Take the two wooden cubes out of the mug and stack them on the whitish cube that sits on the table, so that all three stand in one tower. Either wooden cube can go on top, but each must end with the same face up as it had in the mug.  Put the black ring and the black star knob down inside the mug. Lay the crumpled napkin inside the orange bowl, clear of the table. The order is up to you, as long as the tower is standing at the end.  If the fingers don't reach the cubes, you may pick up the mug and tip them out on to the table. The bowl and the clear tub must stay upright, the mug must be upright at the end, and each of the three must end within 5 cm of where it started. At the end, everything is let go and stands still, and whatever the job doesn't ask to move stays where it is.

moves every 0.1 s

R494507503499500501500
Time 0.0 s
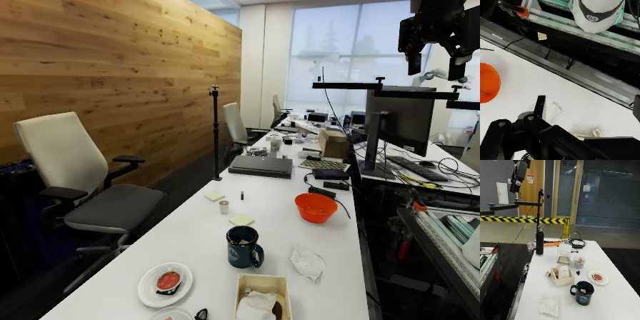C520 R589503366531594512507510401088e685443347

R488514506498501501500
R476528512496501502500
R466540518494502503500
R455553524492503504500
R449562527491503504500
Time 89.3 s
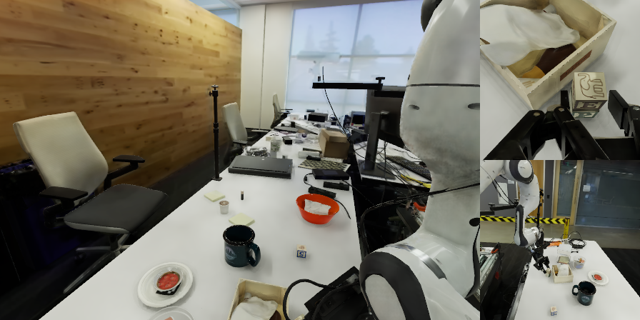C520 R536633341461571559583499555050e584475330

R500499500500500500510
hold
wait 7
R503491495
R506484490
R510470484498503500500
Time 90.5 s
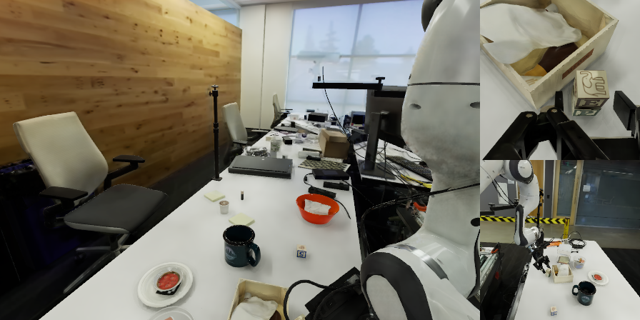C520 R536633340461571559583500556056e584474330

R515457481497508499500
R513453489495515497500
R510455499493520496500
R506460508492523494500
R505466512490525494500
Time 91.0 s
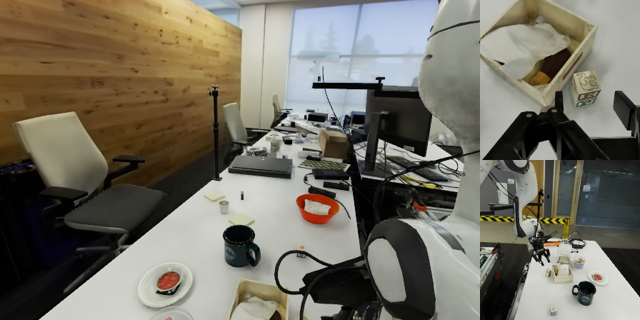C520 R537620335475576559593503535056e590464334

R504472514489525494500
R503475512488526495500
R501480512488526497500
R499483512488527499500
R497487512488527500494
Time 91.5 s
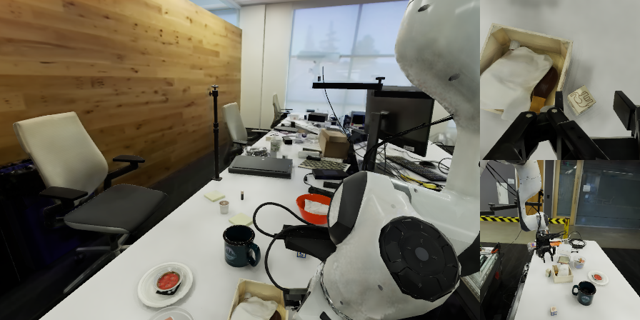C520 R535613341496585552600505500055e593459344

R497489513488528500494
R496489513488528501492
R495489512488528501500
R495489512488528501495
R495489511488528502500
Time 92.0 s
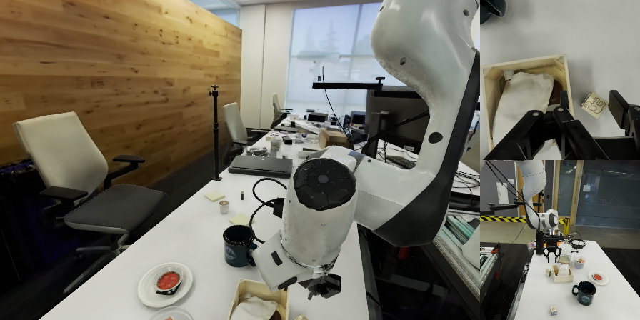C520 R532610348510592537592505462045e593457352

R495490511489528502495
R495491511489528503500
R495493510490529504495
R494494509491530505500
R494496509493530505500
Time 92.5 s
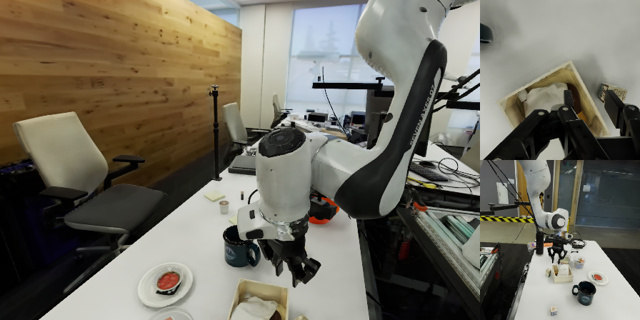C520 R528608354515597520572503431039e594456359

R494498508494531505500
R493499508495531506500
R493501508495531506500
R493502510496532506500
R493504511496532506500
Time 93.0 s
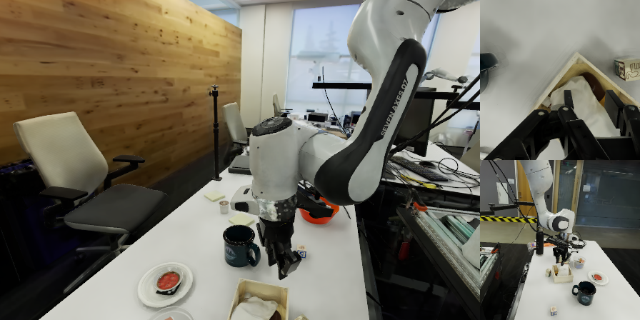C520 R522608359510599509540504408039e594456363

R494505511496532506495
R495507510496532506495
R496509510496531506494
R496511510496530505500
R496517509497528504500
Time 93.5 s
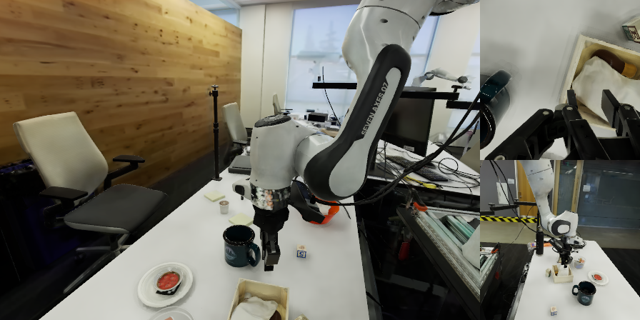C520 R517609365502600502501502400032e593457365

R496523508498526502500
R498524505499521501500
R498524503499517500500
R498517499499511499500
R498511497499507499500
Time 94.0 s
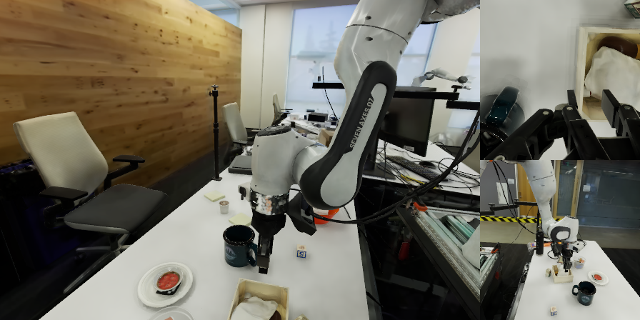C520 R516615368499600500479500402032e590461367

R499507496500504498500
R500505496
R502505496
R502505496
R503505497
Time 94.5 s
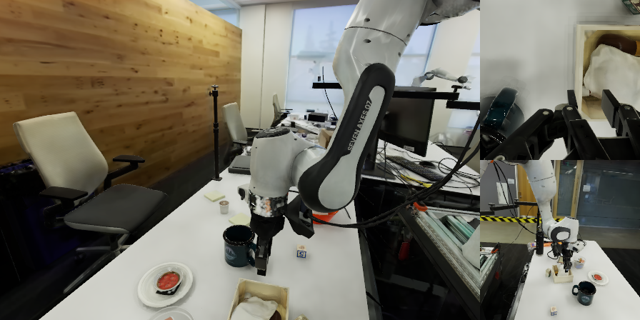C520 R515616367499600500477500403032e589462366

R502503498
R502501500
R502500501
R502499501
R502499501
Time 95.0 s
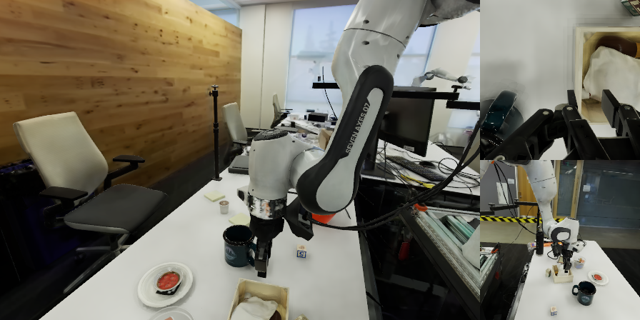C520 R516617367500600500476500403032e589463365

hold
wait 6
R501505500
R501512500500499501500
R502523500
R501533501
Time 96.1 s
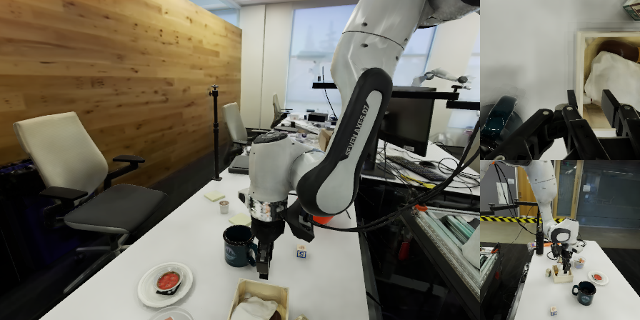C520 R517619367502600500476501403032e588464365

R499537501
R497537501500498502500
R495532500500498503500
R494528500500498503500
R493519501501498503500
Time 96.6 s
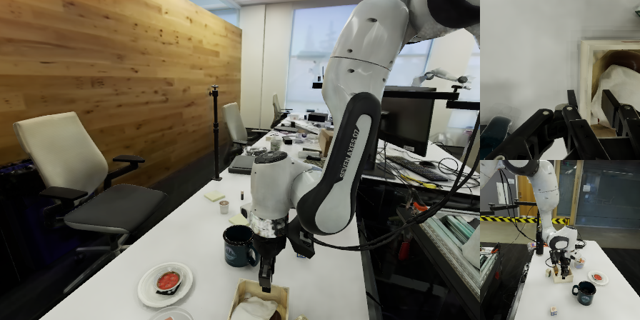C520 R519629367503600499476500403032e583470366

R493512501501498503500
R492507501501497504500
R492504501501498504500
R494504501501498503468
R495504501501498503468
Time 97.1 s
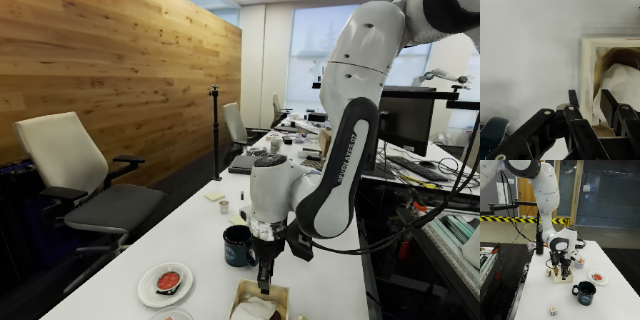C520 R518631367502600500476500403025e582472366

R496504500501498503470
R497504500500499502481
R499502500500500501490
R500502500500500500495
R500502500500500500495
R500502500500500500495
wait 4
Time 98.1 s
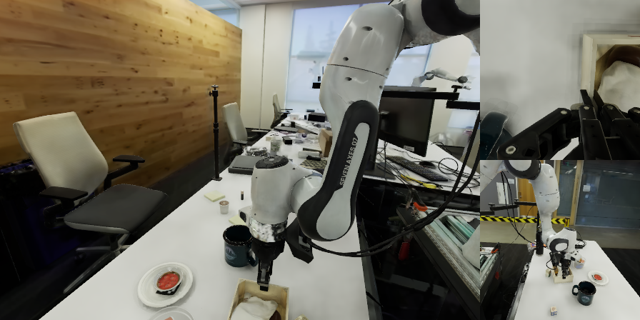C520 R517631367500600500478500402005e581472366

R500502503500499500495
R499502505500497500495
R499502508500496500495
R498502511500495500495
R498502513499494500495
R498502515499493499495
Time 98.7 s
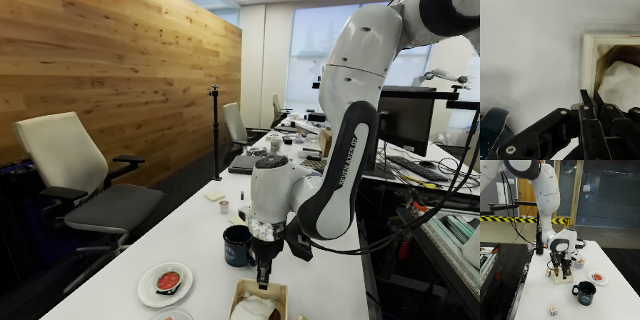C520 R517631369500600501481501402005e581473367

R499502515499492499495
R499501513499492499495
R500501511499492499495
R500501510498492499495
R501501507498494499495
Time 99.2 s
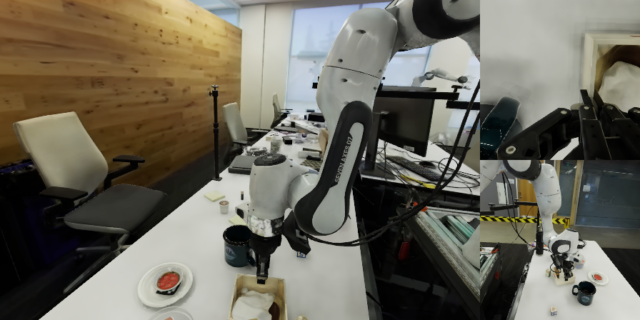C520 R516631373499600501488501401005e581473369

R501501505498496498495
R501501503499497498495
R502501502499497498495
R502501502499497498495
R502501502499497498495
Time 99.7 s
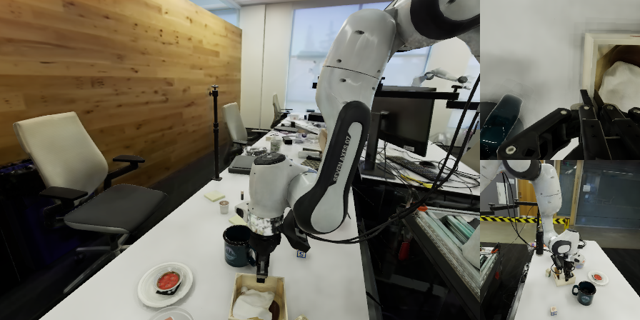C520 R515631374499600501490501401005e581473370

R502501501
R502501501
R502501501
R502501501
R503501500
